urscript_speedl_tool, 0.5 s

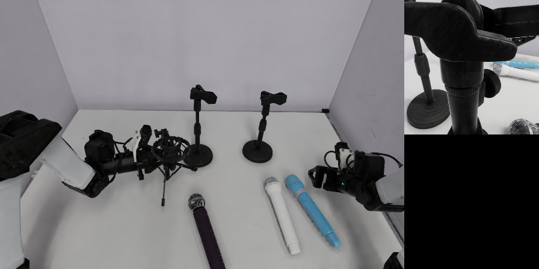R 400 641 551, -13 59 80, -98 -19 -1, 96. L -101 546 542, 94 9 33, 33 -5 -94, 14. Camera 680, 0 65 76, 100 -1 0

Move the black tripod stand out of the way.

speedl(in_tool([-0.042, 0.098, -0.021, 0.18, -0.11, 0.08]), a=5) # right
rq_move(27) # right
speedl(in_tool([0.024, -0.085, -0.082, 0.12, 0.00, -0.01]), a=5) # left
rq_move(255) # left
